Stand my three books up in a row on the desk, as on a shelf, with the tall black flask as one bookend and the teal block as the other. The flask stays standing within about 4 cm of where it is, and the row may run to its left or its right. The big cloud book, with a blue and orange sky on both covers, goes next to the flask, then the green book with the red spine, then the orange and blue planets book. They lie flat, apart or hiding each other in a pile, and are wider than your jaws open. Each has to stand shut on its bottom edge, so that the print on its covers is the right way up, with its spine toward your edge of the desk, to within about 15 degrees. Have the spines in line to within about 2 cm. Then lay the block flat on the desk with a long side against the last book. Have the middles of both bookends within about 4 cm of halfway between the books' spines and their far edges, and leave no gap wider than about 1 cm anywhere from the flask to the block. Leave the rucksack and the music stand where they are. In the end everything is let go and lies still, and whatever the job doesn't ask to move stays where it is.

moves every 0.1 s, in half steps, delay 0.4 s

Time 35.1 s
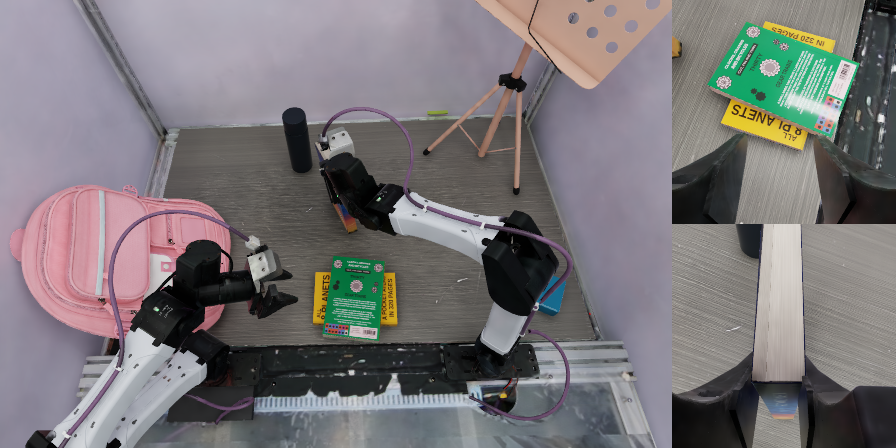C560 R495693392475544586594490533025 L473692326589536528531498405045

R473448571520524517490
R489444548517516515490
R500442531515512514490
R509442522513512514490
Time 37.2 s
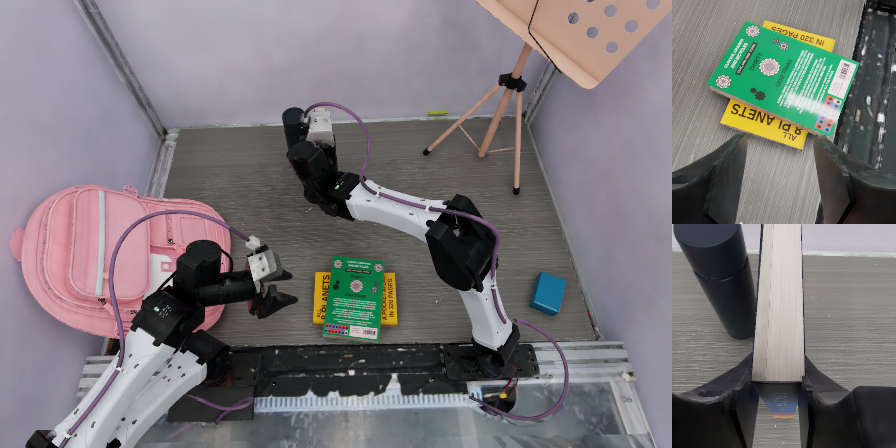C560 R486690409499528596600497502025 L473693326589536528531497405045

R500496496
R500496496
hold
R499504497
R499510497
R500512500
R498512499
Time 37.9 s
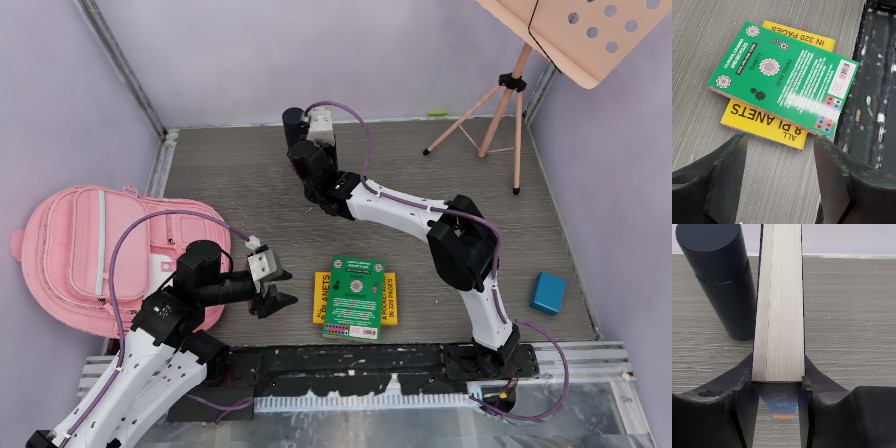C560 R486689409499527596600497502025 L473693326589536528531497405045

R498510499
R498510499
R500508500
R500508500
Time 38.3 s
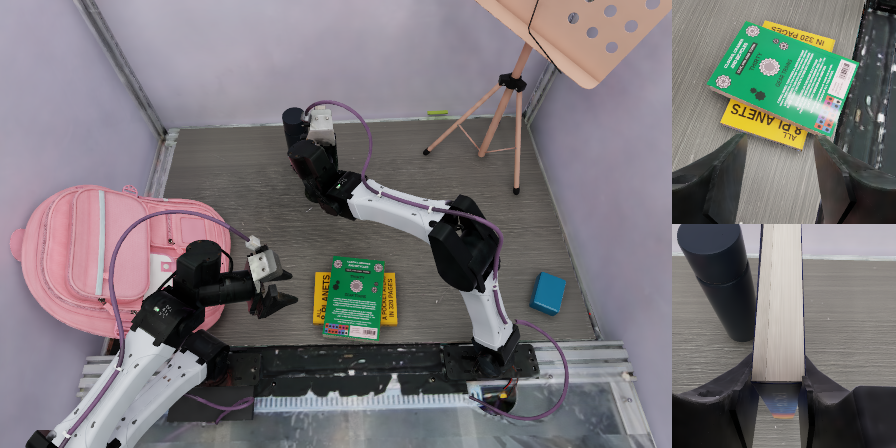C560 R486688409498527596600497502025 L473693326589536528531497405045

R500504500
R500504500
R496504512496500498490
R494506521497498496490
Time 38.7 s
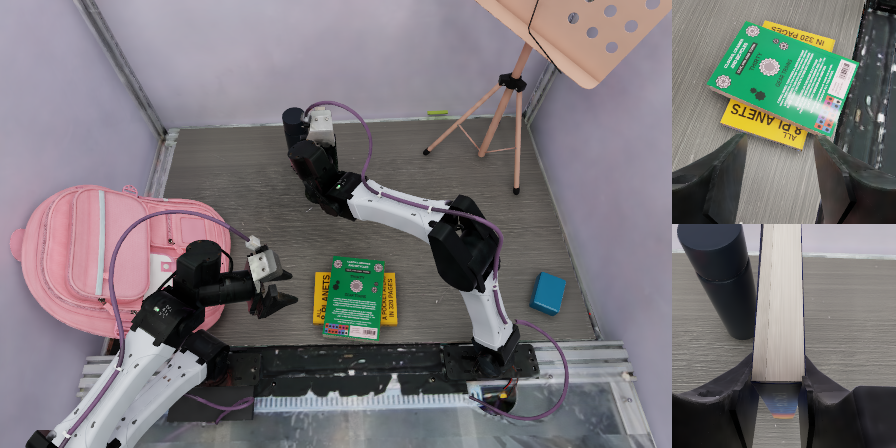C560 R486689409498528596600497503025 L473693326589536528531497405045

R489502548497498496490
R482498574497498496490
R480502600
R486516607497500496490
R488536597496500494490
R489546587496500494490
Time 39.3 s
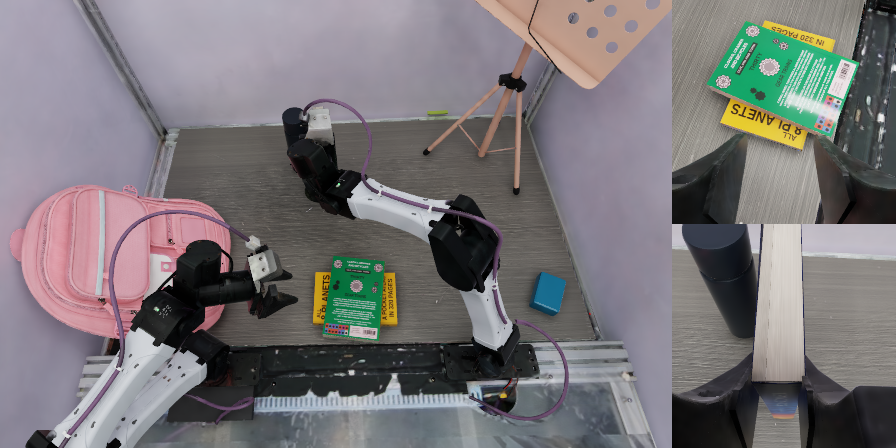C560 R484686412496528596600497505025 L473693326589536528531497405045

R488550568497500496490
R487546556500500500490
R490544537
R493538528
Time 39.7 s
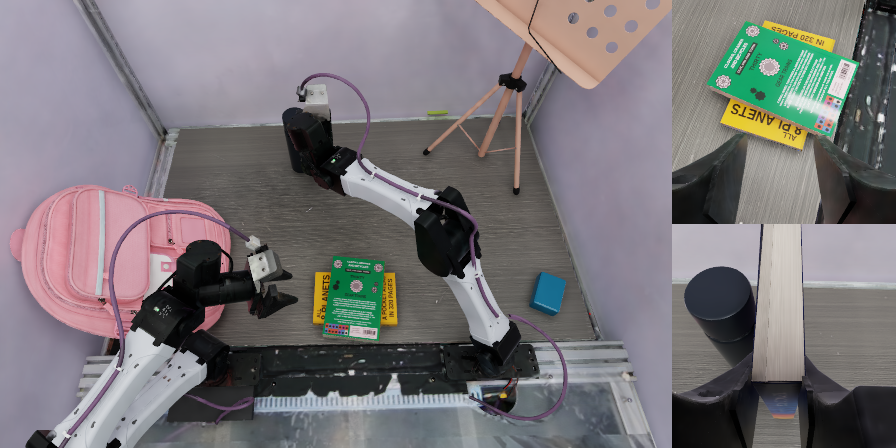C560 R483685425497526596600498503025 L473693326589536528531497405045

R495536522
R496536521504500505490
R497544519
R501552516500502500490
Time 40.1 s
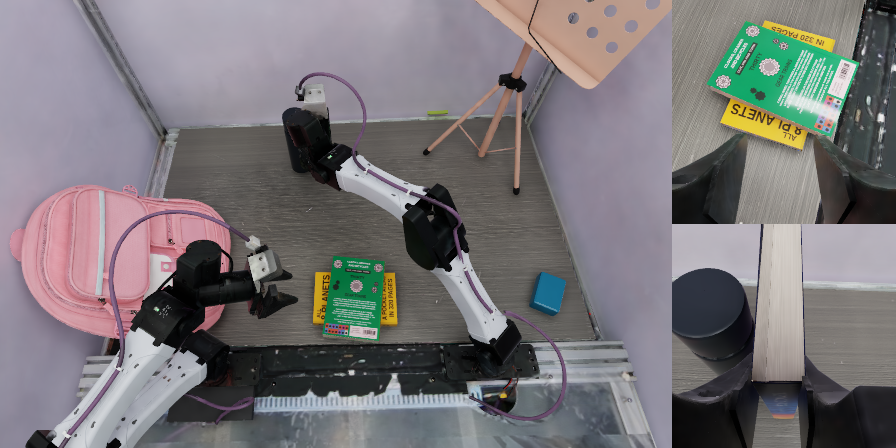C560 R482692431498528596600496503025 L473693326589536528531497405045

R501546516
R501536516
R501534516500502500514
R501534516500502500509
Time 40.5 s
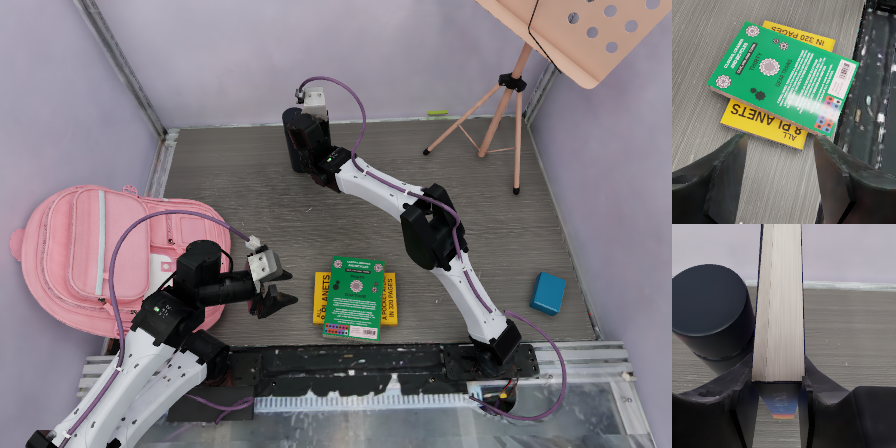C560 R482695432497527596600497504025 L473693326589536528531497405045

R503536515498502499518
R506550510492502494508
R511562505488502489506
R511566505487502486500
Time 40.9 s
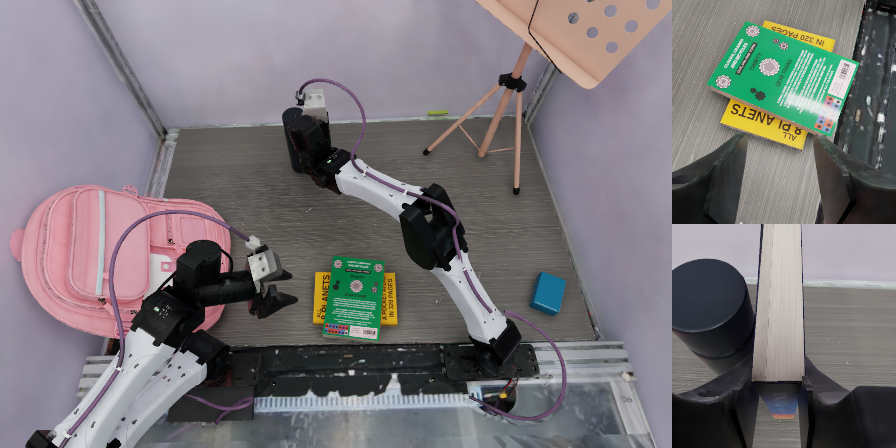C560 R481694432497525597600499504030 L473693326589536528531497405045

R508564502487500486500
R504560500486500488500
R502548496489500490500
R500524496494498495500
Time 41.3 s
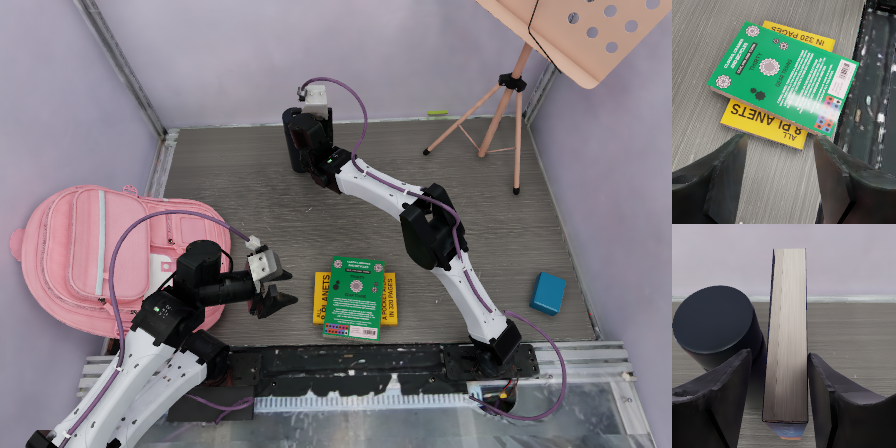C560 R481691434497521598600502503042 L473693326589536528531497405045

hold
R496488498
R496488498
R496488498
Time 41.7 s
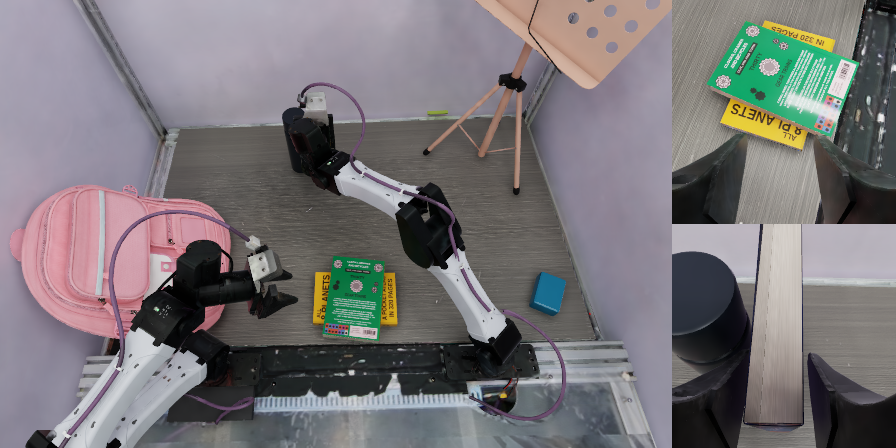C560 R482699434498527596600497503042 L473693326589536528531497405045

R496490498
R496490498
R498490499
R498490499
R498490499
R498490499
R500490500
R500490500
R500492500
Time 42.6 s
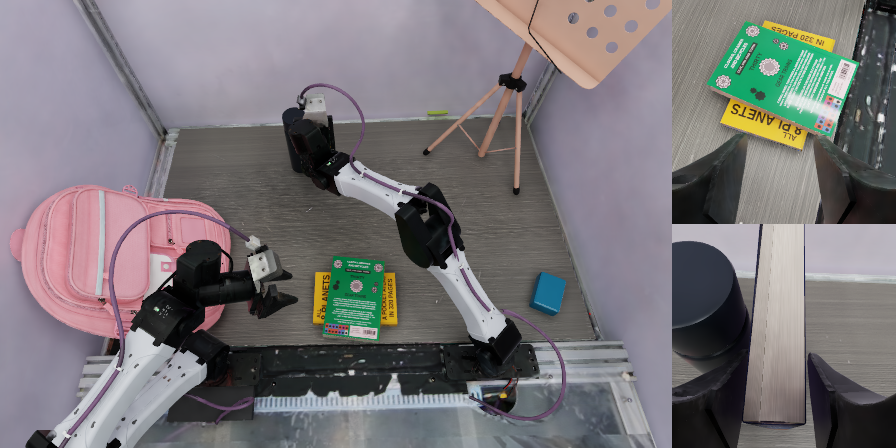C560 R482700434498528596600496503042 L473693326589536528531497405045

R501492498
R501494498
R501494498
R501494498
R501494498
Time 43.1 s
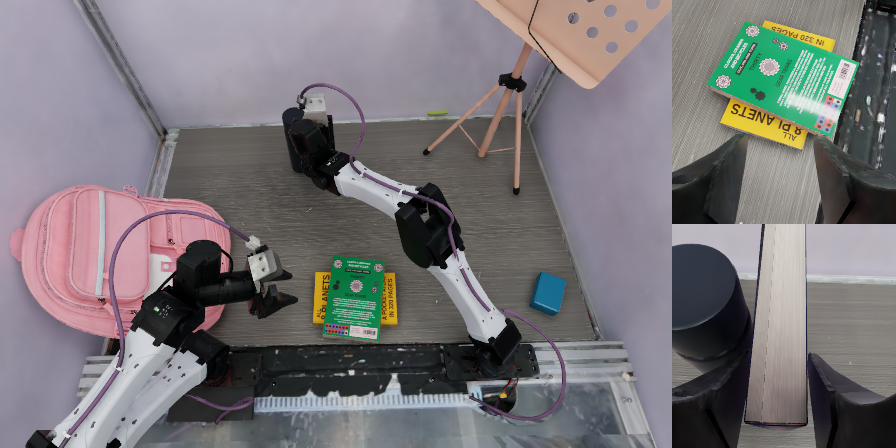C560 R482700434498527596600497503042 L473693326589536528531497405045

R500496500
hold
hold
hold
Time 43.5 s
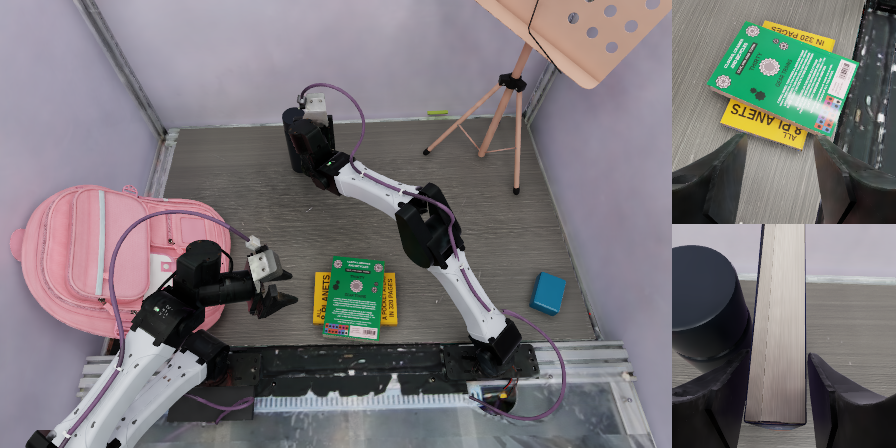C560 R482699434498527596600497503042 L473693326589536528531497405045

R500500496 L505500498492502498500
R500498491502502501500 L510500498482504495500
R501496476 L512502506467502494500
R502492461 L515502514454500492500
R502490443498500504500 L517496524449498490500
R495486426495498504500 L519488528450496488500
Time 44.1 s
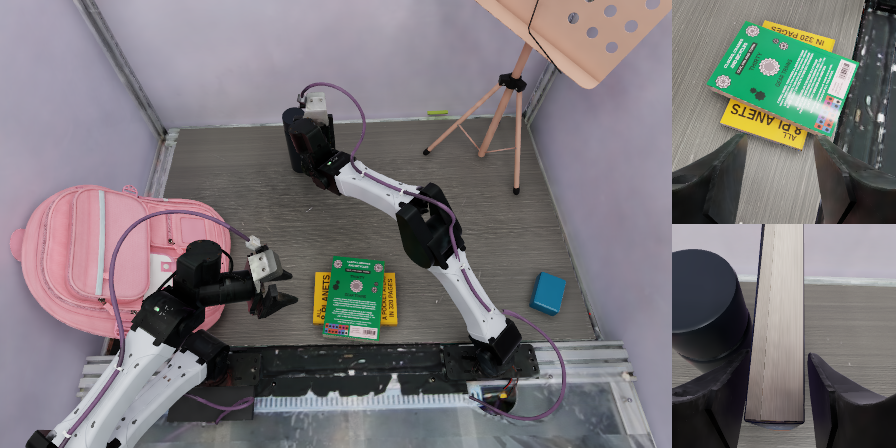C560 R482699434497527596600497503042 L474693326589536528531497405045

R496492411484488505500 L522484532451496486500
R502502404475482505500 L522482532453496487500
R518512399461474505500 L522484536451494486500
R526522396452468507500 L522486536451494486500
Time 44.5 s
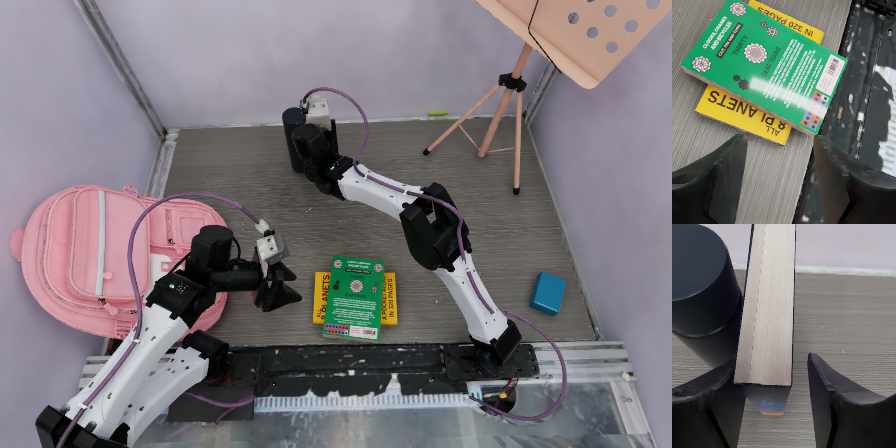C560 R484700428497529596600496505042 L475698329588543520533474409045

R530528397445466510500 L522492536451492486500
R535532397443468511500 L522490536451492486500
R543538403440472512500 L521490538452492484500
R546542405439474514500 L522492540449492485500
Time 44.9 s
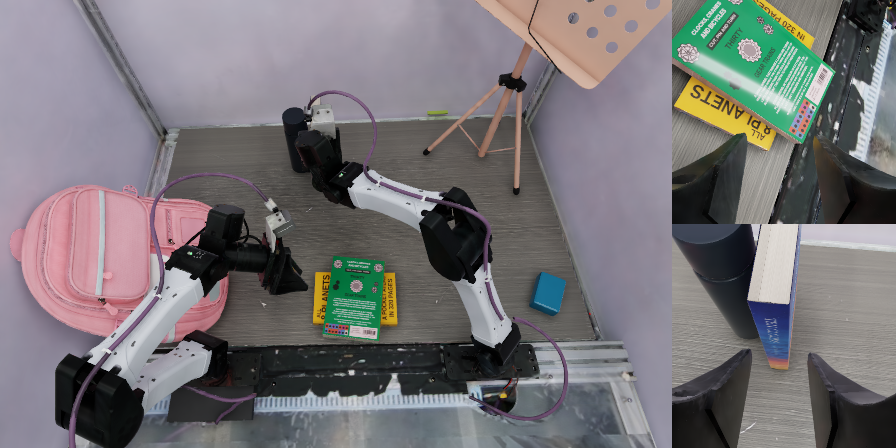C560 R485695415487537592599500514042 L478701335588546512536450422045

R544542406438474516500 L520496540449492485500
R540542404438474520500 L522498540447492484500
R538538407439476523500 L520502540448490483500
R538538407439478523500 L520504540448490483500
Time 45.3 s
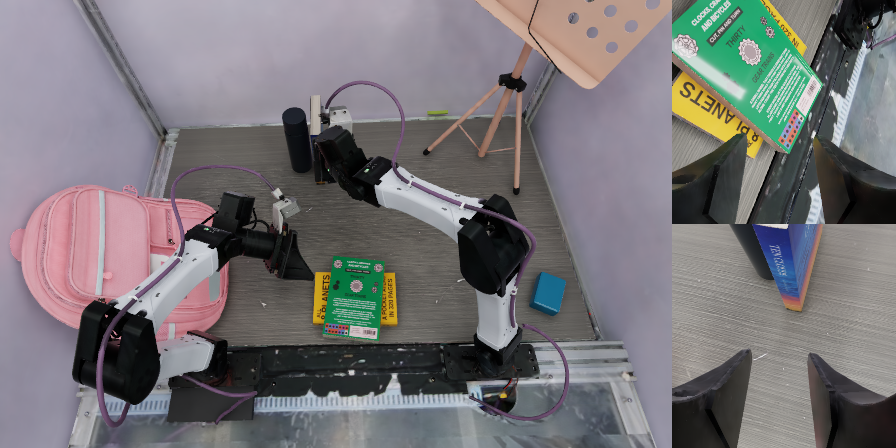C560 R492692400469555577595514529042 L480705341589545504539428443045

R537536411440480525500 L518506539450490483500
R536536413441482528500 L519508541453490483500
R535538414442482531500 L518518543457490483500
R534536416443484532500 L517528542461492484500
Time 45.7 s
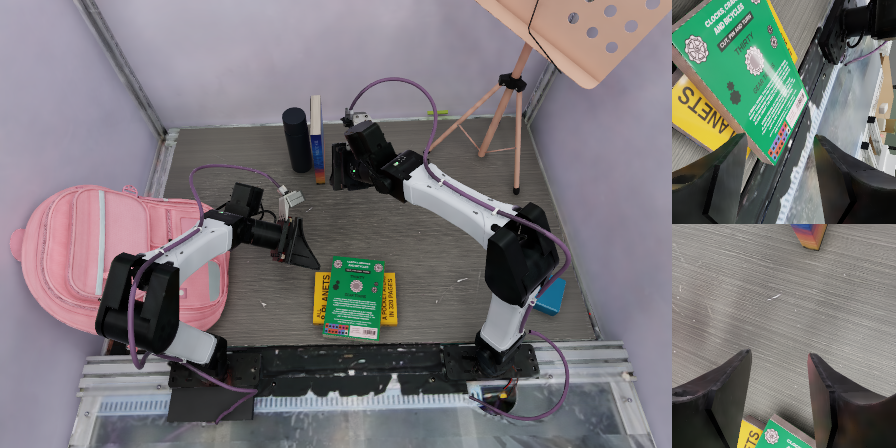C560 R499693391456566561590529533042 L483709346590543497539415464045

R530534419444484534500 L514532539471494487500
R528532422445486537500 L511530535482498491500
R528532427446486540500 L508512524491500491500
R527530430448488541500 L505494516496500491500
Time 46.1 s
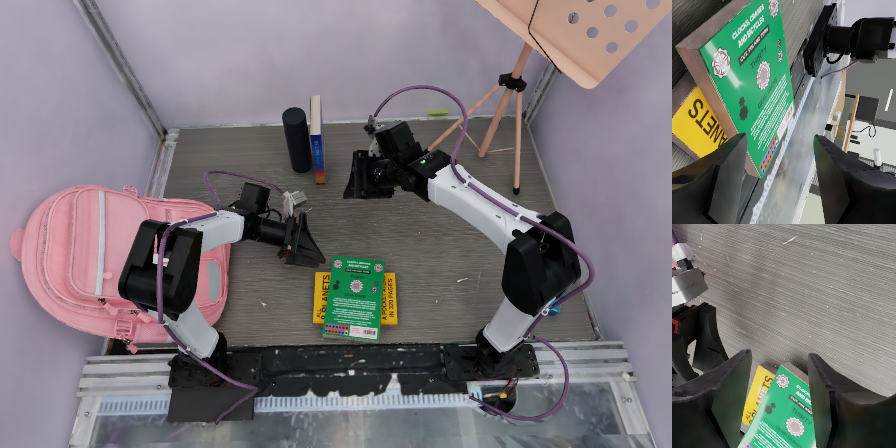C560 R506695381444570543583548530042 L485716352592539493538408488045

R524528436451488542500 L502482510497500492500
R521526441454488546500 L501478507497500492500
R521526446456490547500 L500478504497502492500
R522528448457492550500 L500478504496502494500
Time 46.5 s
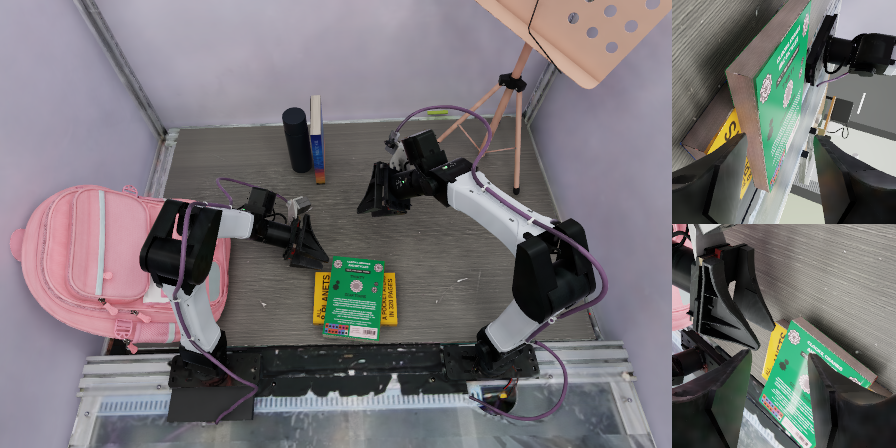C560 R514700371430567523571568519042 L487725355592537491537407500045

R522534453459492549500 L501480503496502494500
R522542453462492548500 L499482502496500494500
R525562452467494539500 L497490496
R529582447468496531500 L498494495
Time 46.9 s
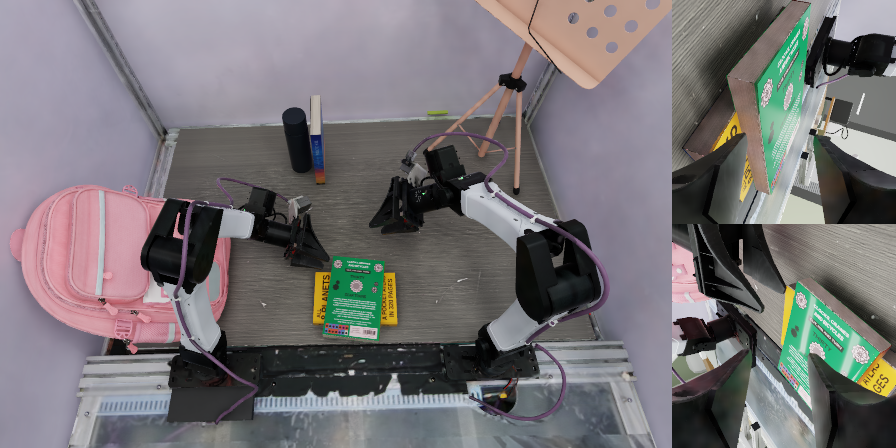C560 R519705365420558512559580507042 L487725356593536491536407499045

R526582448469498520500 L498496495
R524572454473498513500 L500498496
R513544471482498509500
R506524480487496509500
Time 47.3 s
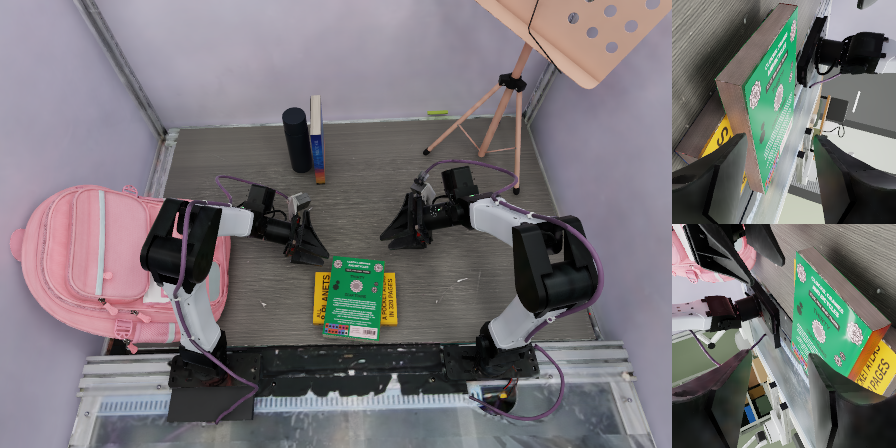C560 R525714358410543504543590493042 L487722357594533491533406499045

R501512485489496508500
R498508486489496508500
R499510484487496509500
R499510484485496508500
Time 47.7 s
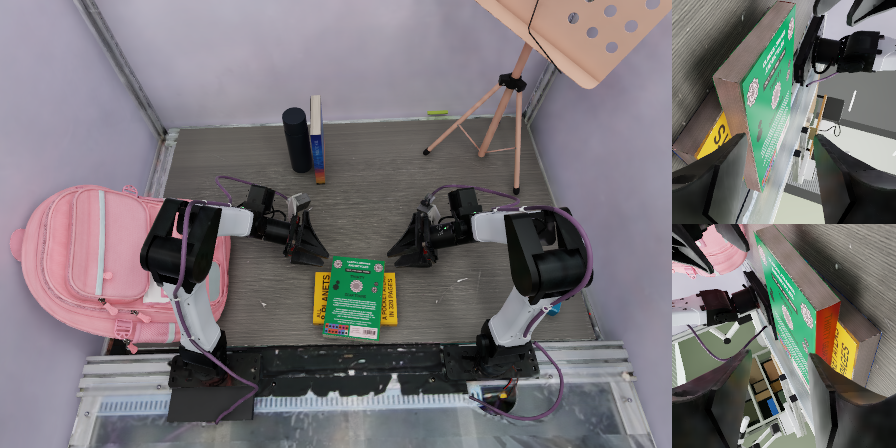C560 R528721354409542503541590487042 L487722356594533490533406501045

R501510485486496506500
R500506487489498503500
R500500491494500504500
R500496496
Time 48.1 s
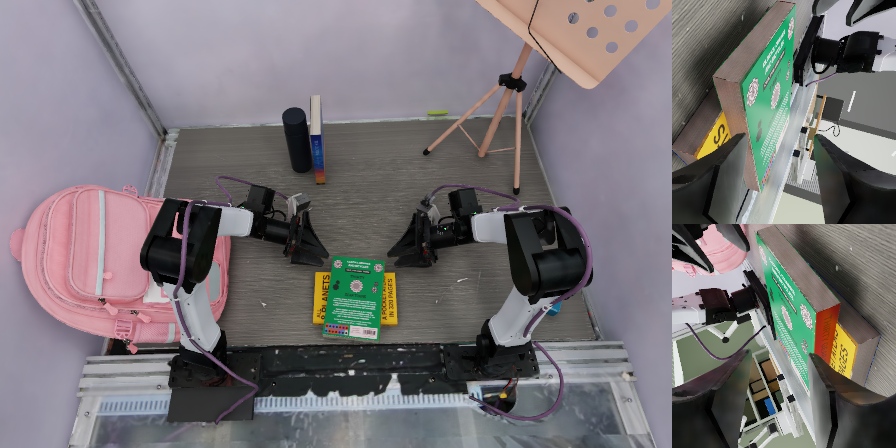C560 R528722354409541502540591488042 L487722356594533490533406501045

hold
hold
hold
hold
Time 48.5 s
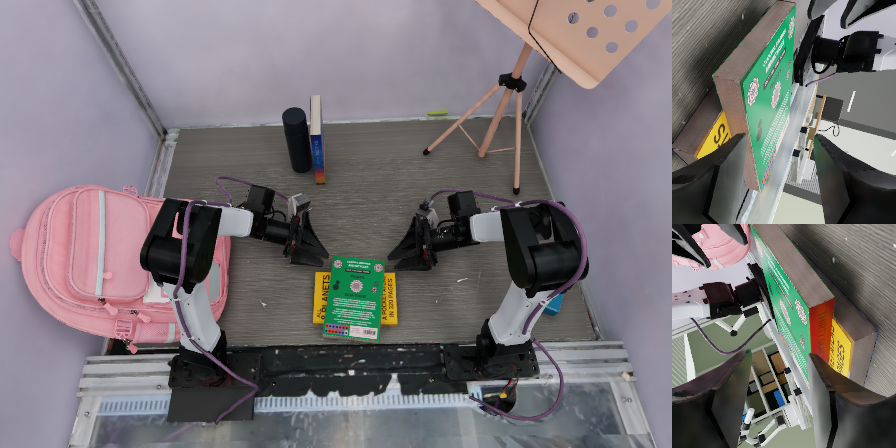C560 R528723352408538499538591484042 L487722356594533490533406501045

hold
hold
R496504507503502499500 L503506504504500502500
R494508512507504499500 L505510507
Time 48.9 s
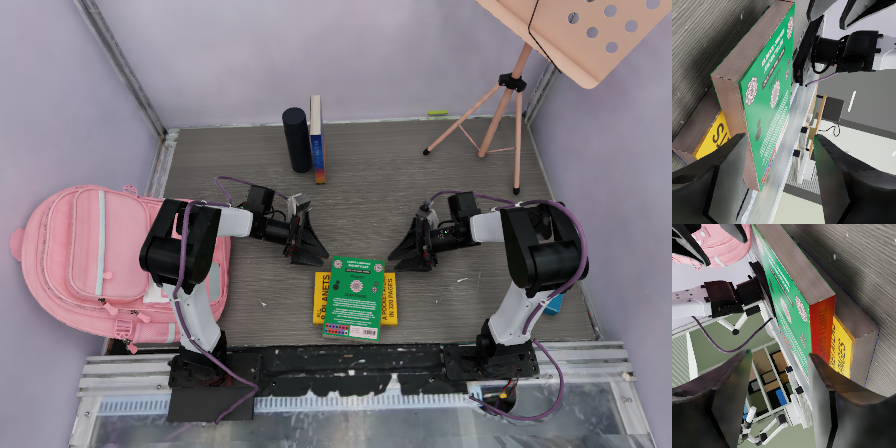C560 R528723352408538499538591484042 L487722356594533490533406501045

R488518514507506499500 L509520509504500500500
R483526511507506499500 L514530512
R476530508505504498500 L520534510
R470532505 L525540504
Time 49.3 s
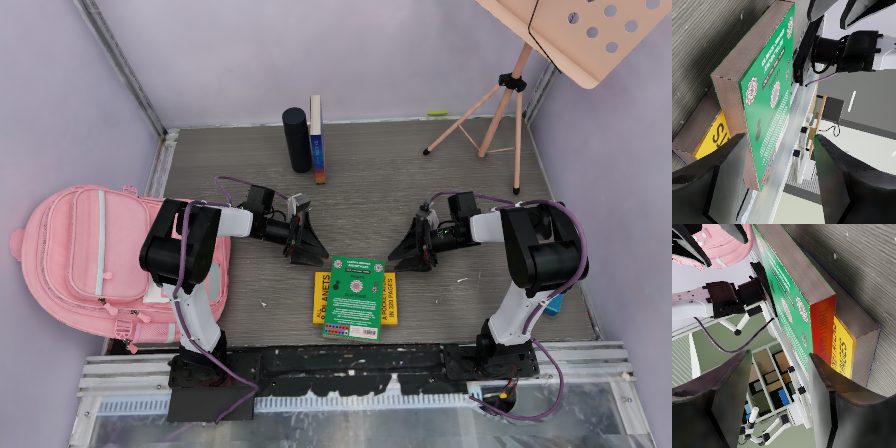C560 R528723353407538500537591482042 L487722356594533490533406501045

R472528502503500495500 L524538497495502504500
R478524500503498495500 L521534495495502504500
R487518504504500493500 L513530497497500505500
R491518504504500493500 L508526502497500505500
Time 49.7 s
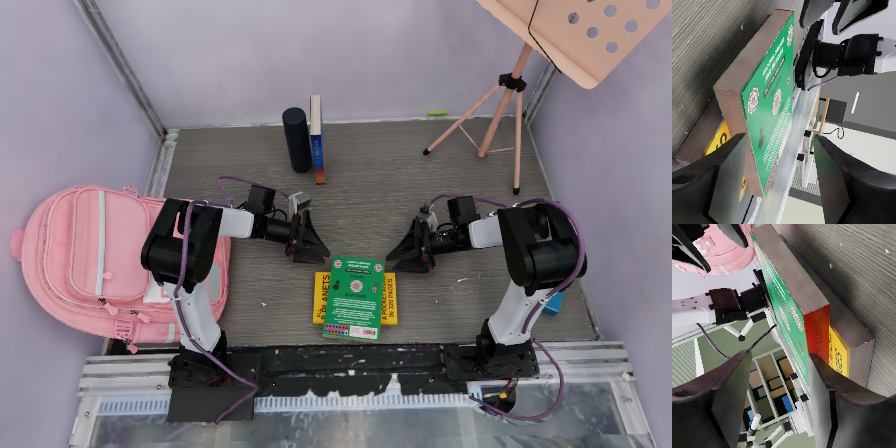C560 R527725353407536502535592481042 L488723357594532492532405498045

R493516505504502493500 L504526502497498505500
R493516505505502494500 L504526502497498505500
R493516505505500494500 L504526502497498505500
R494518504505500494500 L504526502497498505500
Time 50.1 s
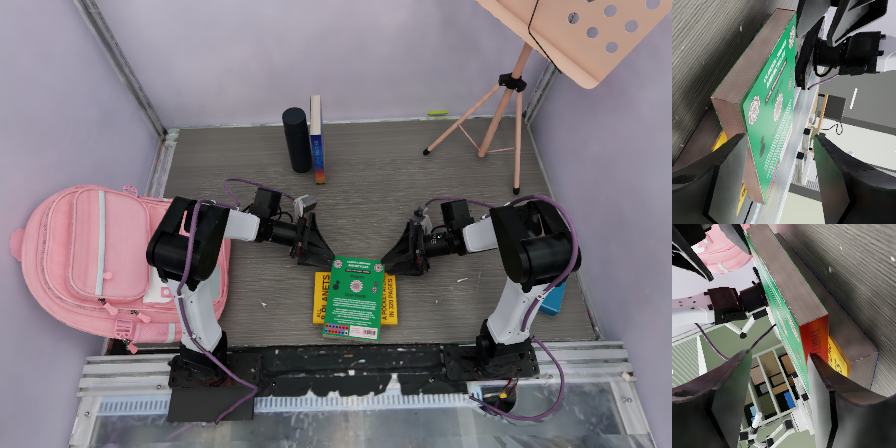C560 R524726352407536500535592480042 L491724356594531490531405499045

R495514504504500493500 L504524502497500505500
R497510505505500496500 L502516501
R500504504 L502506501
hold
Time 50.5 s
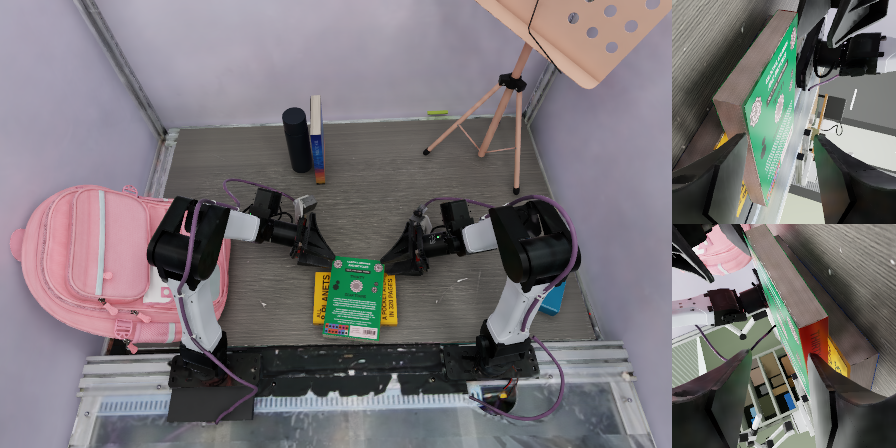C560 R523727352407537501536591481042 L491726356594532490532405499045

L501496503
L501496503
L501496503
L501496503
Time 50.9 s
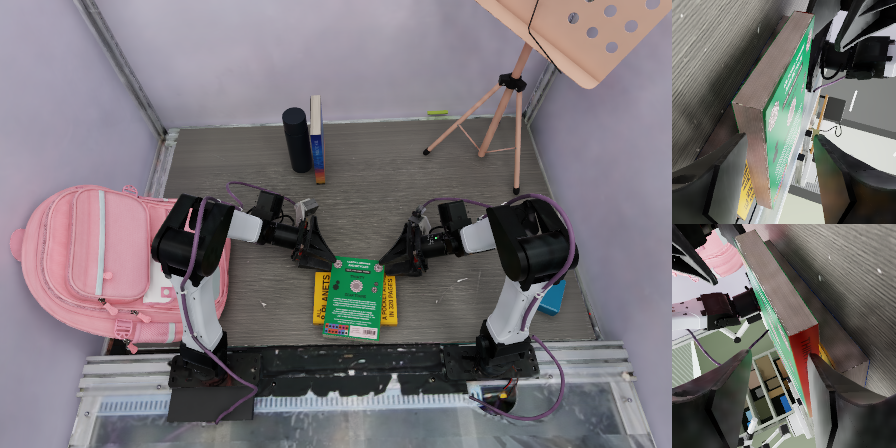C560 R523728352408539501538591481042 L491728356594534490534406501045

L501496503
L501496503
hold
hold
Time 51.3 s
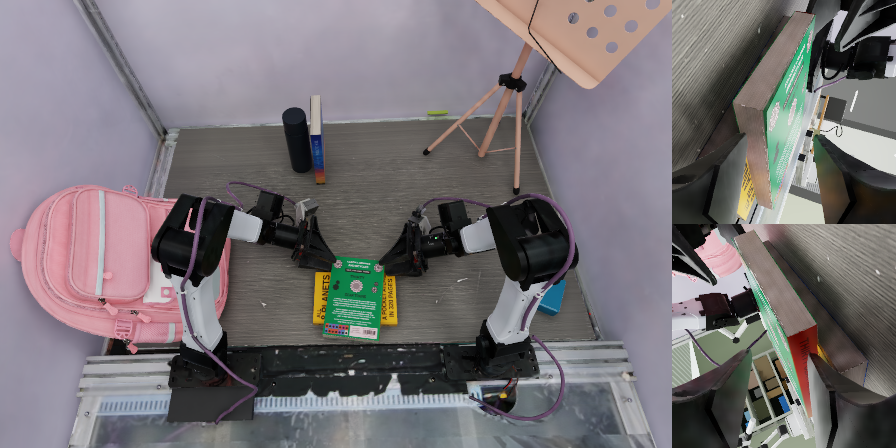C560 R523729352408539501538591482042 L491728356594534490534406501045

hold
R495496504 L503498499
R492496507500502500500 L504496500
R487496507 L510494498500502500500
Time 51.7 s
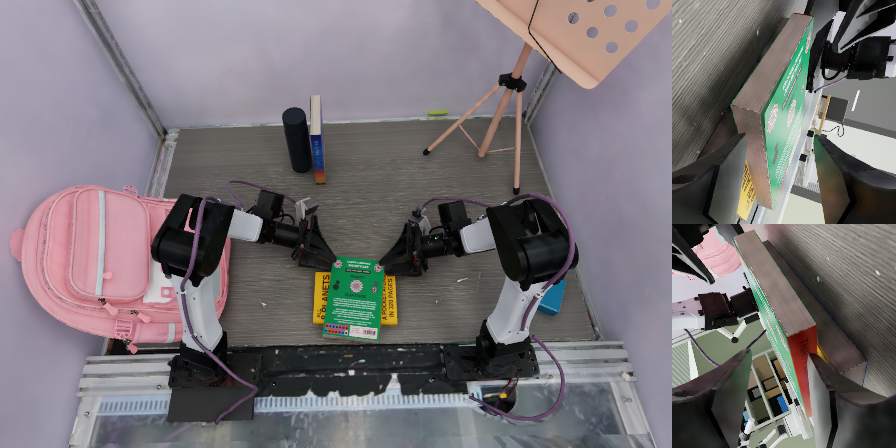C560 R523729352408539501538591482042 L491728357594534490534406500045

R484496505501500503500 L512492499499504497500
R487494504 L512488499500504496500
R489492503503498504500 L508486497499506493500
R490486502506498505500 L509482496502506492500
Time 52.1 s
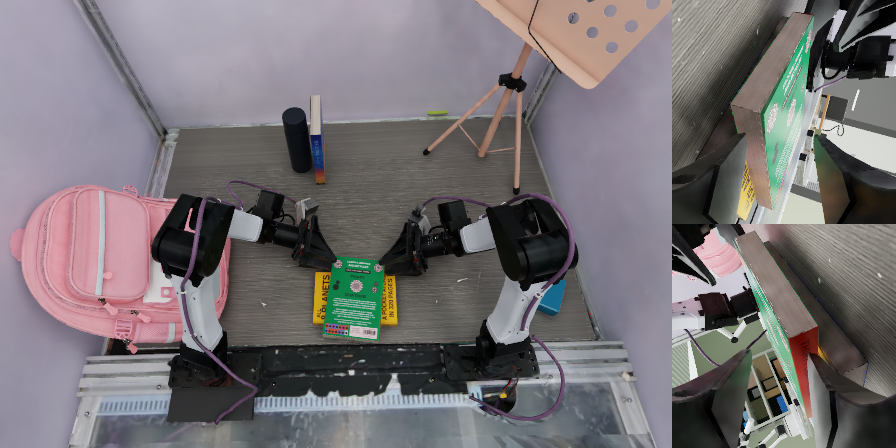C560 R523728352408539501538591483042 L491728356593534489534406500045

R490482502508496506500 L509476496504508488500
R490472502512496508500 L510468494509508487500
R490464502518496509500 L510460494513510484500
R489448508529494510500 L507444499524510479500
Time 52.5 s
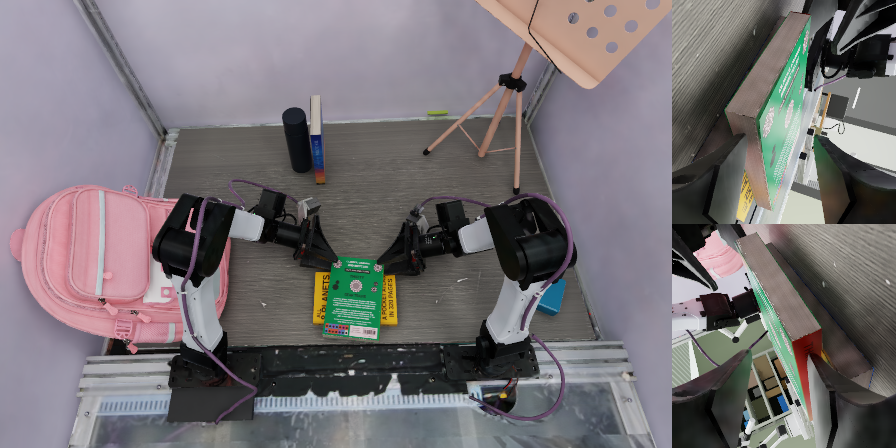C560 R522728353408538501537591483042 L492727356593534488534406500045

R488430514539492511500 L505426507535512475500
R486414531552488513500 L502408523546512472500
R485404546558486514500 L501400538554512469500
R481398560562482516500 L497394550561510468500
